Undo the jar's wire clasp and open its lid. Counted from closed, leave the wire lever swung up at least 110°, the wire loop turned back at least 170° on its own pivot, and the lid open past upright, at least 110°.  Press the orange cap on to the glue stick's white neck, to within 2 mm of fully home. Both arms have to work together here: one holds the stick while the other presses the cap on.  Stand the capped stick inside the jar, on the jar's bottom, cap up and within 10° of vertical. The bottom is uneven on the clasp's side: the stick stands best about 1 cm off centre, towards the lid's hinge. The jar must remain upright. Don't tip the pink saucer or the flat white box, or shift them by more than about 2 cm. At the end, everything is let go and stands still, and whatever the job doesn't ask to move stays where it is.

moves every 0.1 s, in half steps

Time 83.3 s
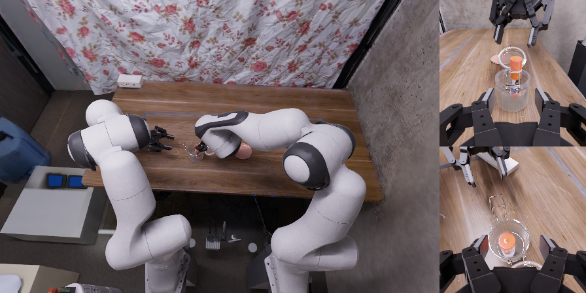C558 R481750412444578527542499591064e564632329 L447756415595531493492499400050e425649348

R526462470 L501494497
R522464471 L501496496
R521464474 L501498496
R521464474 L499500496
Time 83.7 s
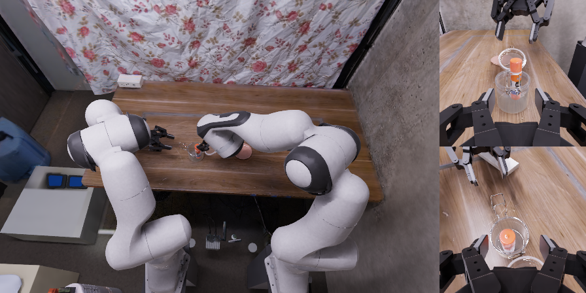C558 R482747411444578527542499591064e565630325 L447755415595531493492499400050e425649348

R521462474
R518464473
R516470473
R513474475
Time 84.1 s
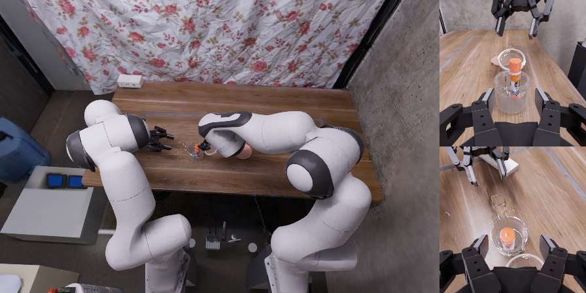C558 R484745410444578527542499591064e565629322 L447755414595530493493499400050e425648348

R511478475
R509480478
R509482478
R508480480
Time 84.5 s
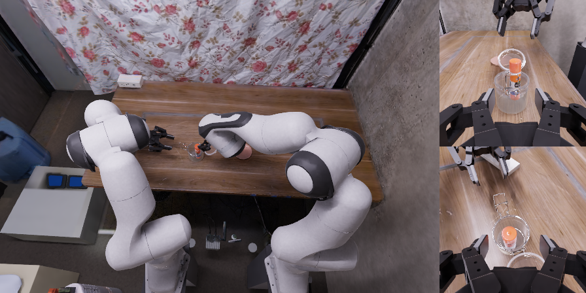C558 R484745409444579525541500591064e564628321 L447755415595530493493499400050e425648348

R509480484
R508478491
R505482496
R502488499
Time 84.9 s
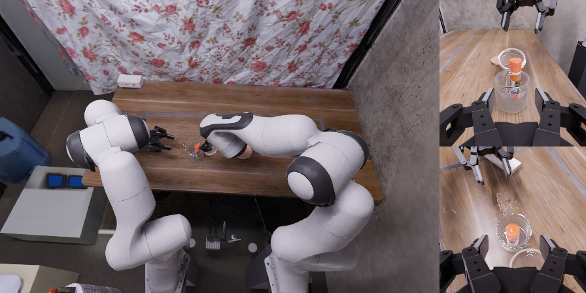C558 R485743407444579525541500591064e564626317 L447755415595530493493499400050e425648348

R498496501
R496502501
R494506502
R494506502
R494506502
R494506502
R494506502
R495506504
